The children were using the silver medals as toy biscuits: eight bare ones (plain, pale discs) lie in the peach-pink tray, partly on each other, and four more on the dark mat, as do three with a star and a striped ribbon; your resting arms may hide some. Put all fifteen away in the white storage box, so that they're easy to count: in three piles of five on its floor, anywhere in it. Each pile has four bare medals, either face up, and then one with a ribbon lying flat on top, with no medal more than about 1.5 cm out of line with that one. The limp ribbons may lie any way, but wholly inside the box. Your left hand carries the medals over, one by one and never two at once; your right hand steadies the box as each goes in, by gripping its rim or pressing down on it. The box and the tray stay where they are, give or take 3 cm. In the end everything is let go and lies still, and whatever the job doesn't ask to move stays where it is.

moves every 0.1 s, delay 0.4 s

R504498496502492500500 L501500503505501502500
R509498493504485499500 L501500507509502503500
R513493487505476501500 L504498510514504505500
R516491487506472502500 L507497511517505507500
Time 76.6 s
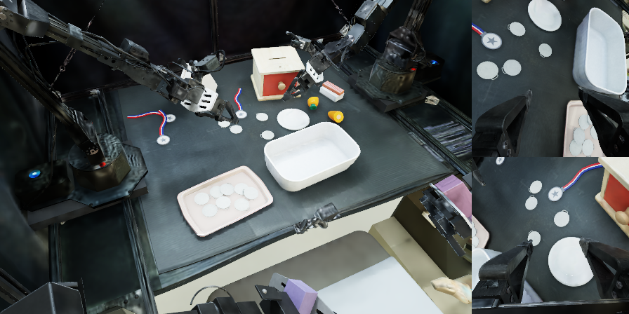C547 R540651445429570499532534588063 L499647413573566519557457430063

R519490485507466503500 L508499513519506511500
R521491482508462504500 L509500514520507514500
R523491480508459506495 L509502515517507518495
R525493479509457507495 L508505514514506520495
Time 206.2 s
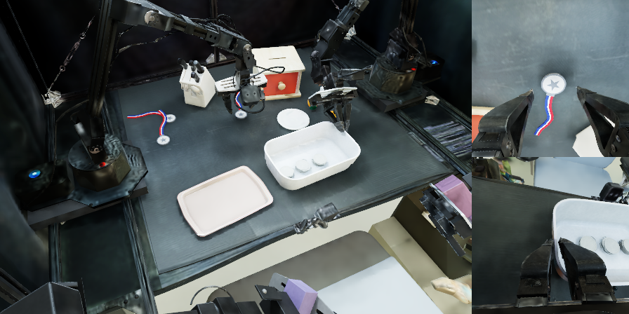C547 R578657413527551419412480458005 L506669451499600500405499470059

L499505500
L499505500
L500504500
L500504500
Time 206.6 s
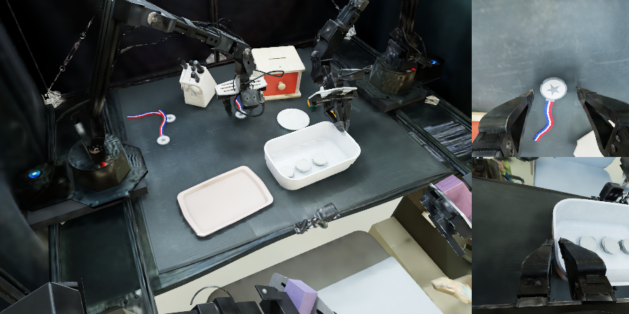C547 R578657413527551419412480458005 L506672451499600500405499470059

L499503500500500501466
L499502500500500501466
L500502500500500501479
L499502499500500501488
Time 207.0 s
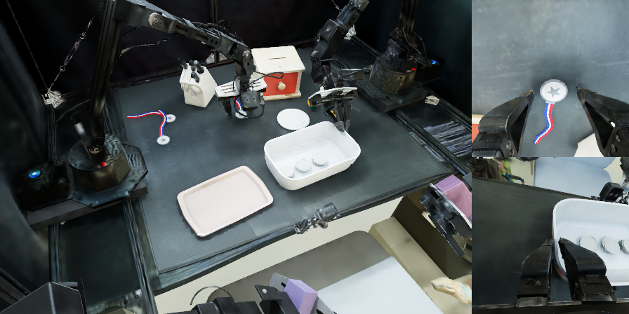C547 R578657413527551419412480458005 L506673451499600500405499470059

L500502500500500500488
L500502500500500500488
L499502499
hold
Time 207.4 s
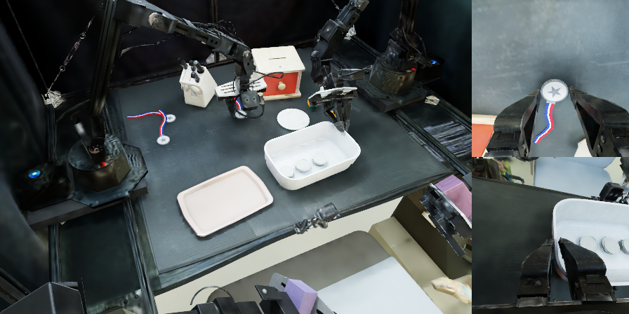C547 R578657413527551419412480458005 L506673451499600500405499470038

L500502500
L499502499
L499503500
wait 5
L500490498
L500479497
L501458494
L504438495501502499490
L507421494502506498490
L509415491502510497490
L514413485502513497490
L517414480502514497490
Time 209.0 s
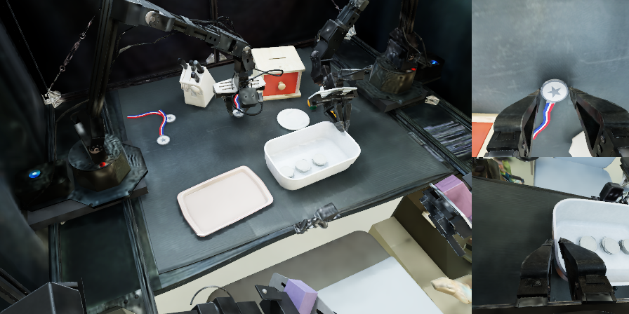C547 R578657413527551419412480458005 L504668450496600498405496470038

L526424467502516497490
L534433456501517497490
L543452446501518497490
L548466442501518497490
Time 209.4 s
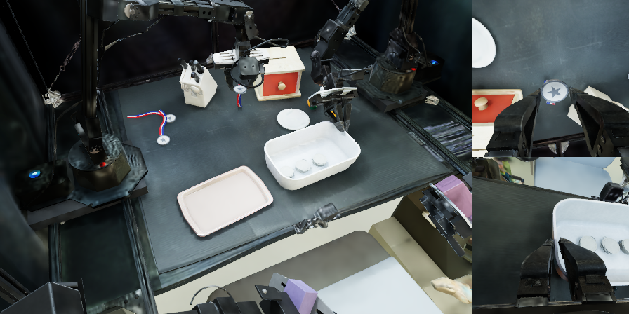C547 R578657413527551419412480458005 L506643447496600499402496480038

L551483439501517498490
L552490439500516498490
L555493442500514498490
L558493445501512497490
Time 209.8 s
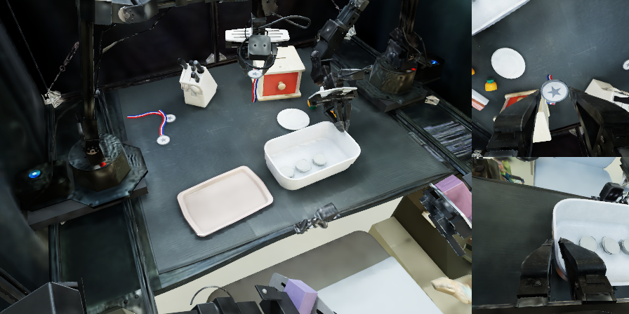C547 R578657413527551419412480458005 L518624433497600500400497499038

L565493453502508487490
L569492459503505477490
L565503473503502476490
L558514483502501479490
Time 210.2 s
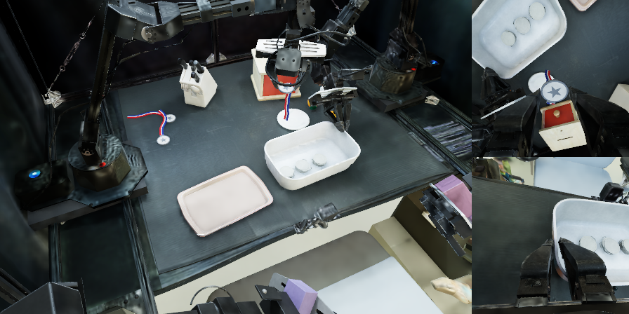C547 R578657413527551419412480458005 L537623414498600500402498518038

L536530496501500491490
L519538505500499499490
L505543506499499506490
L498545504499499510490
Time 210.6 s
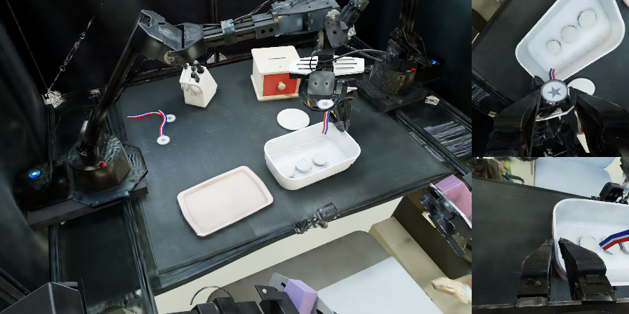C547 R578657413527551419412480458005 L558626402518598503404516525038

L494544501499499511490
L492542496499500510490
L495532496499500506490
L497527496500500504490
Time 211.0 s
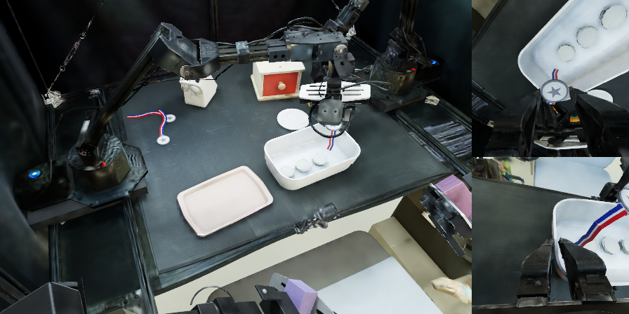C547 R578657413527551419412480458005 L564640402517598503404516525038

L499519496
L501513497500500501490
L502508497
L503503497
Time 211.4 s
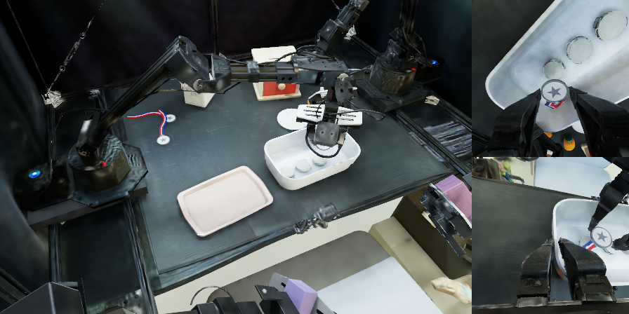C547 R578657413527551419412480458005 L561660402502600501403502524038

L504497497
L503495496
L503494497
L502494497
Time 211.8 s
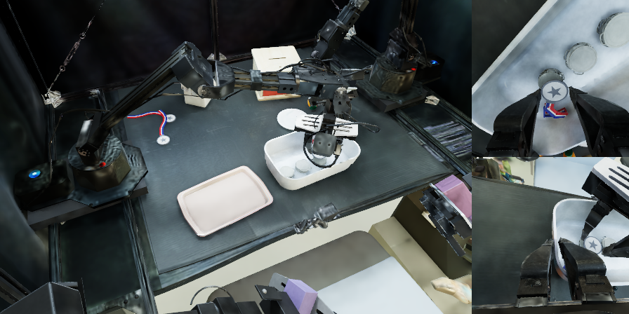C547 R578657413527551419412480458005 L560667402499600501403499524038

L502494497
L503491497
L502492497
L503492497
L502493499
L502493499
L502494500
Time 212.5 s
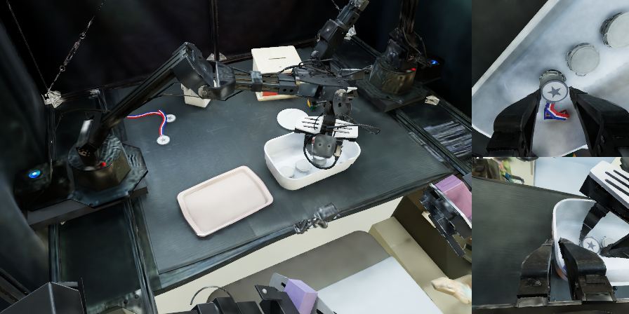C547 R578657413527551419412480458005 L560668402499600501403499524038

L502494500
L501495500
L501496500
L501498500
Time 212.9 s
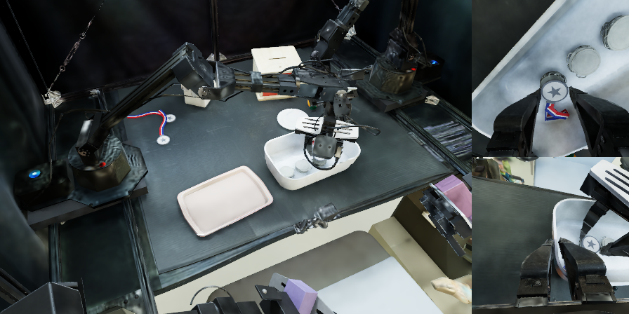C547 R578657413527551419412480458005 L561668401499600501403499524038

hold
hold
hold
L499504499
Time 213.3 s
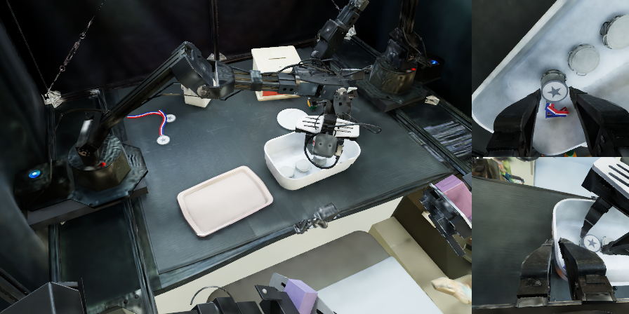C547 R578657413527551419412480458005 L561667401500600501403500524038

L498508496
L497509496
L498509498
L498506499500500501514
L498505501500500501511
L498505501500500501507
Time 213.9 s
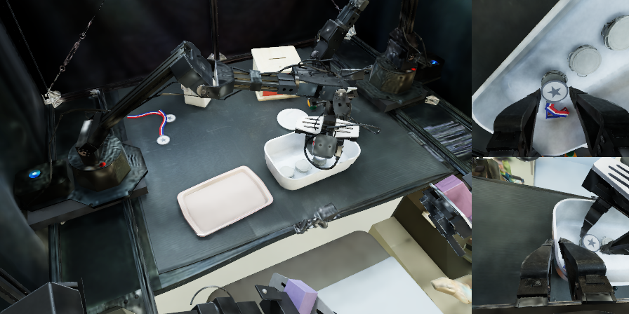C547 R578657413527551419412480458005 L561667401501600501403501524038

L498505501
L497505500
L497505500
L498491500
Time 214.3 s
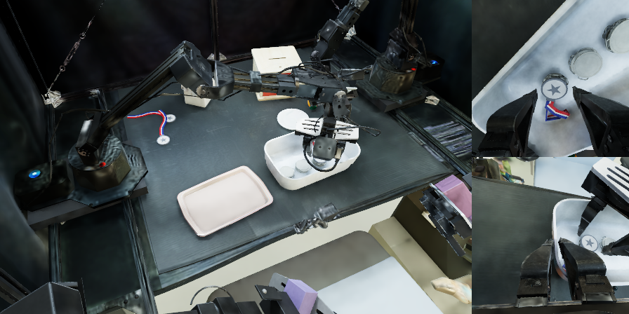C547 R578657413527551419412480458005 L561668400501600501403501524048

L498479501
L487457503500498501512
L476441506500496501512
L452453512500494501507
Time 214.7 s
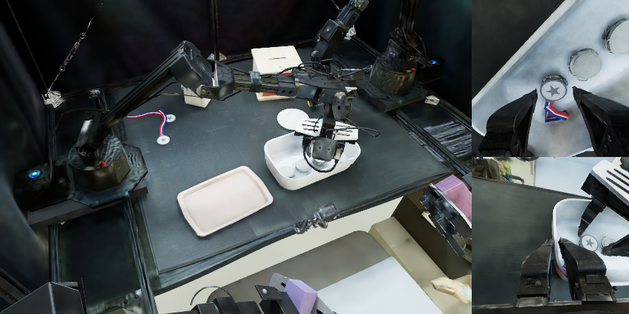C547 R578657413527551419412480458005 L561669400501600501403501524048

L434474516500493501500
L425492521500491500500
L421500522500491500500
L420504521500491500500
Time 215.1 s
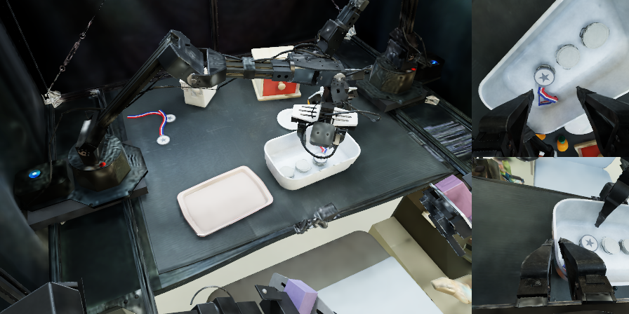C547 R578657413527551419412480458005 L554655400499600501403499523058

L419506520500491501500
L419507520500490502500
L419507520499490502500
L418508519499491502500
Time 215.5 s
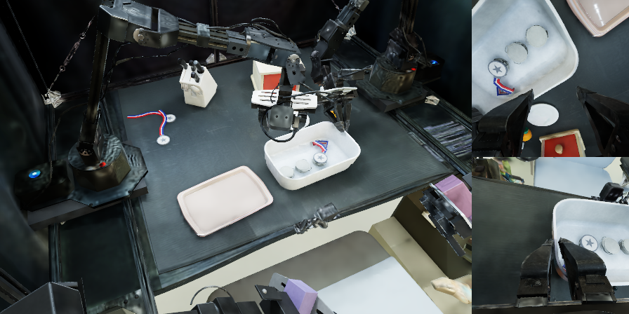C547 R578657413527551419412480458005 L529649405500600501401500514059

L418509518499491502500
L418510516499492503500
L419510516499492503500
L418516516498493503500
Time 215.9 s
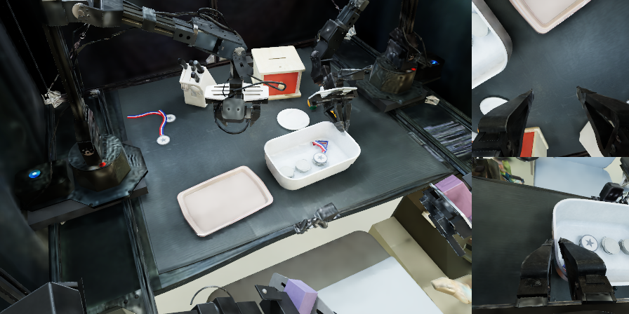C547 R578657413527551419412480458005 L501648412501600501400501503059

L419521515498493504500
L429536513498495504500
L440548510498497504500
L462551503497498504500
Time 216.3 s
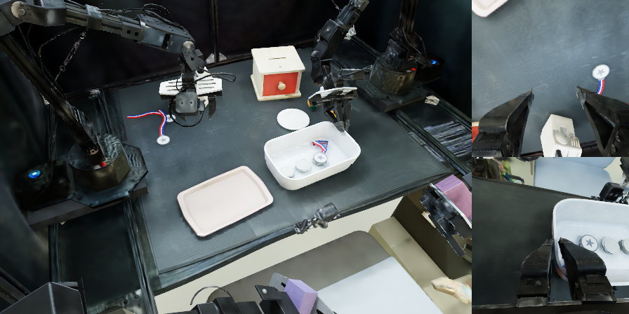C547 R578657413527551419412480458005 L477648417502600502400502494059

L481546499496498503500
L492532496496500503500
L494520495496500503500
L493513494496500504500
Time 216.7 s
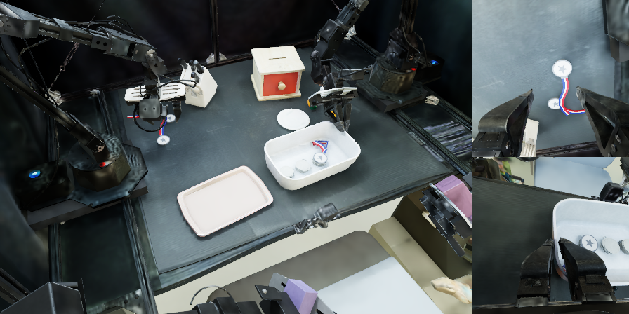C547 R578657413527551419412480458005 L451657423502600503401502489059

L494511494495500504500
L494510495495500504500
L494510495496500504500
L496506496497500503500
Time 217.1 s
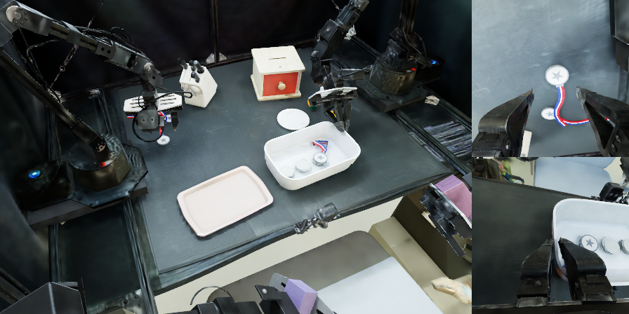C547 R578657413527551419412480458005 L450664423502600504401503488059

L496504497
L497503498
L498502499
hold
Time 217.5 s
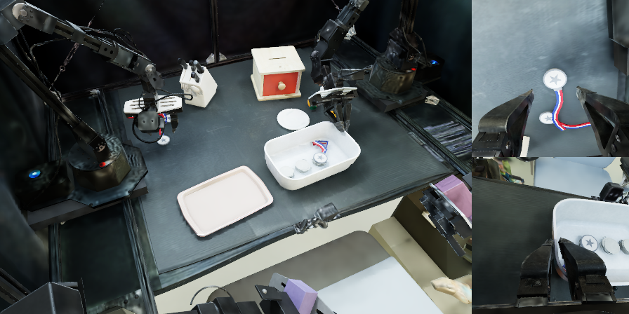C547 R578657413527551419412480458005 L449666423500600502401501488059

hold
hold
L500506500
L501510501
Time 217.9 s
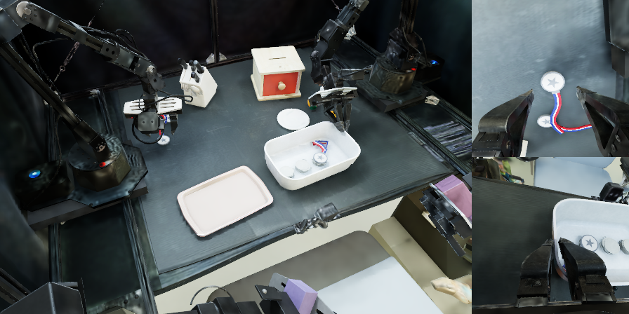C547 R578657413527551419412480458005 L448667422499600500401499488059

L502511501
L502507501
L501507500
L501507500
L500506499
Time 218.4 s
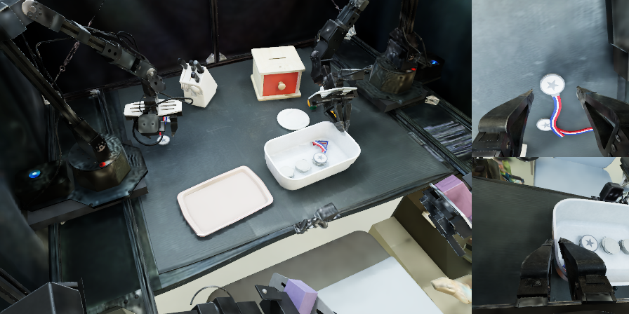C547 R578657413527551419412480458005 L448669422498600499401498488059

L501505500
L501505499
L501504500
L501504500
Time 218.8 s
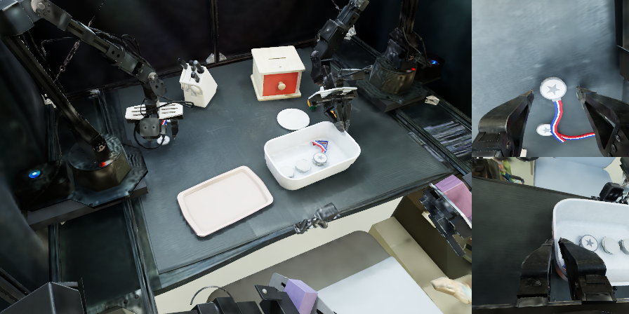C547 R578657413527551419412480458005 L448672422498600499401498489059

L500502499500500499466
L500501499500500500466
L500500500500500500479
L500500500500500500488
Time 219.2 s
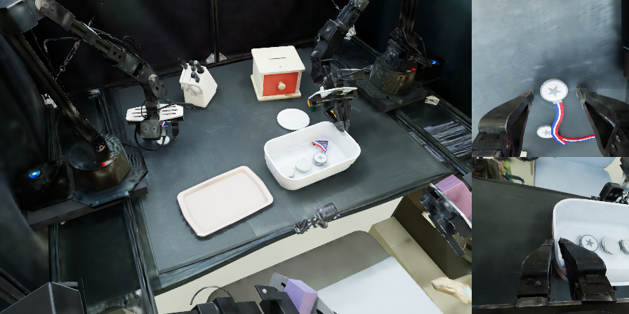C547 R578657413527551419412480458005 L448673422499600500401499489059

L500500500500500500488
L500500500500499500488
L500487500
L500474500500500499490
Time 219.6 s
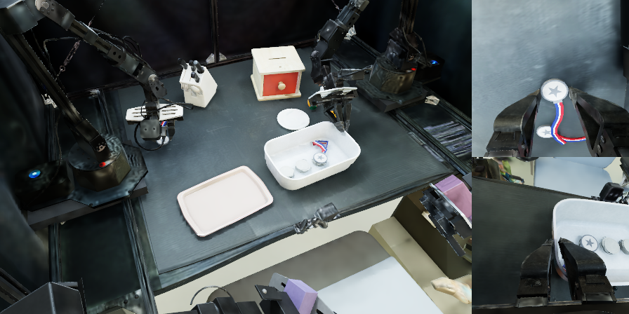C547 R578657413527551419412480458005 L448673422499600500401499489038

L502450502
L503433504502501498490
L505423502501504499490
L507419501501507499490
L518421497501509499490
L529424495501511498490
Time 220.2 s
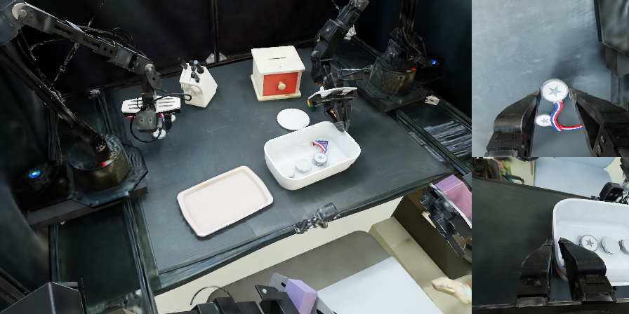C547 R578657413527551419412480458005 L447663422498600499401498489038

L548438489501512498490
L561450486501512498490
L573469482500513499490
L578481482500513498490
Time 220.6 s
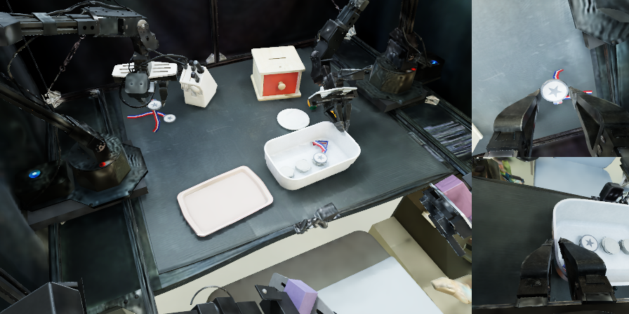C547 R578657413527551419412480458005 L450637422497600500400497496038

L580490481501513498490
L580493481501513498490
L581494479500513498490
L581494480500512497490
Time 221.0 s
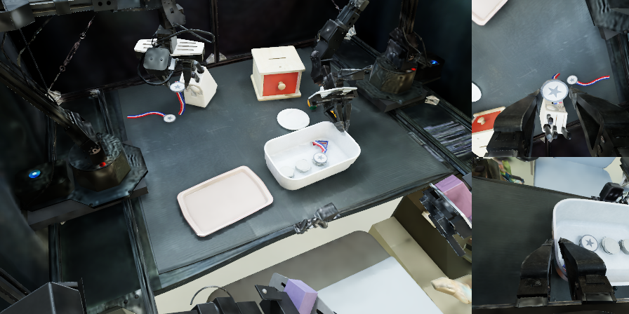C547 R578657413527551419412480458005 L467623418497600500400497508038

L580494479500511497490
L580493478500511497490
L580492477500510497490
L580491477500509497490
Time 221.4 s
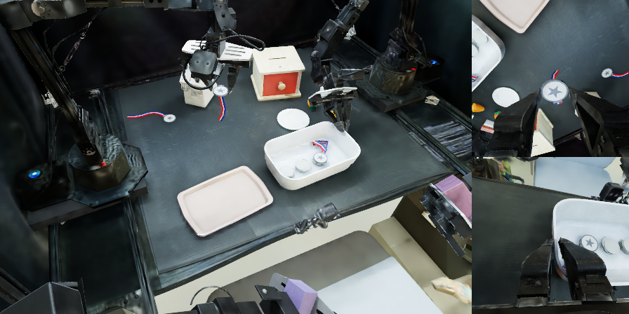C547 R578657413527551419412480458005 L494622413497600501403497524038

L579490476500506495490
L579489476501503492490
L579492478502501481490
L579493480502501470490
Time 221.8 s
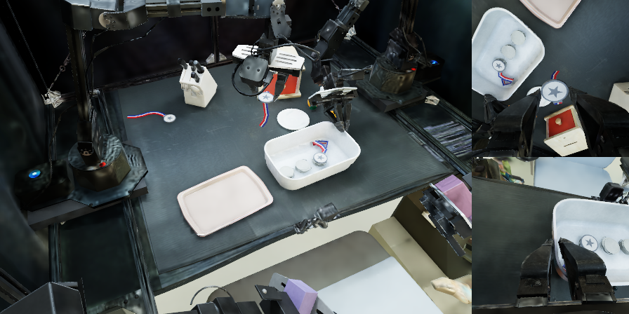C547 R578657413527551419412480458005 L525623406496600501407496537038

L558508494502501477490
L536523509501500489490
L510535515500500503490
L497536518499499509490
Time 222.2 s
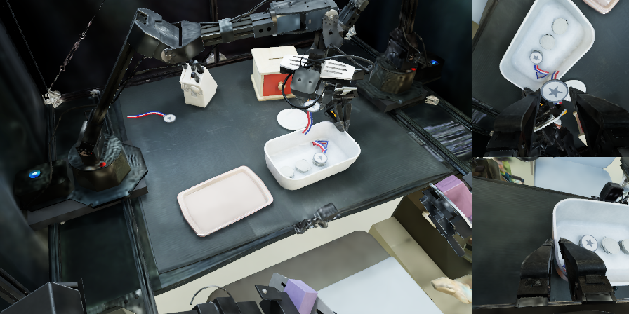C547 R578657413527551419412480458005 L552626401507600502409505540038

L485531503499499511490
L477529489498500512490
L475527478499501507490
L474528472
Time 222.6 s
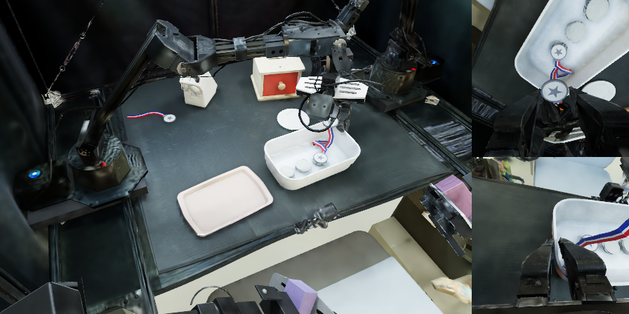C547 R578657413527551419412480458005 L562638402515599503410512541038

L483517476500501497490
L490506481500500495490
L498499489500500494490
L503495493500500494490
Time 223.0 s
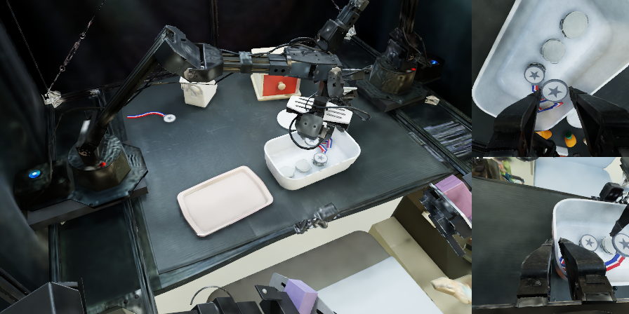C547 R578657413527551419412480458005 L552658402495600501408495540038

L507491495500500494490
L507488495500500494490
L506488495500500495490
L505488494500500496490
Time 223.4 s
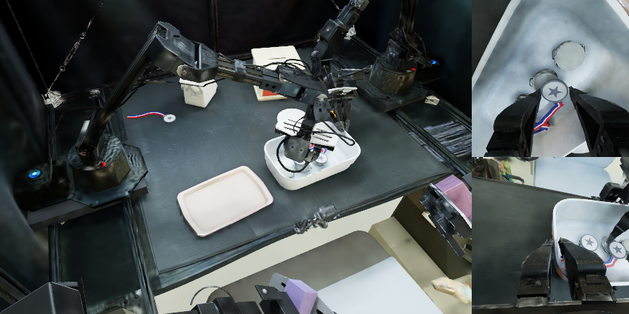C547 R578657413527551419412480458005 L546668397494600501409494540038

L505487496500500497490
L505488495500501497490
L505488495500501497490
L505489495
